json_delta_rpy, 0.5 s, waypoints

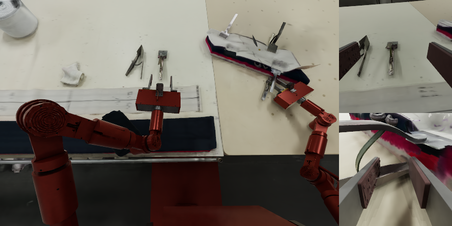R 657 -443 12, 83 48 -29, 51 -86 1, 33. L 564 175 175, 95 -3 -31, -5 -100 -6, 80. Camera 234 136 716, 30 0 -95, 1 -100 0

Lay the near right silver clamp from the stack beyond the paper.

{"right": {"position": {"x": -4.0, "y": 4.0, "z": 0.0}, "rotation": {"roll": 0.3, "pitch": 0.9, "yaw": 0.5}, "grip": 0.40}, "left": {"position": {"x": 2.4, "y": 5.4, "z": -1.0}, "rotation": {"roll": 0.3, "pitch": 0.1, "yaw": 0.7}}}
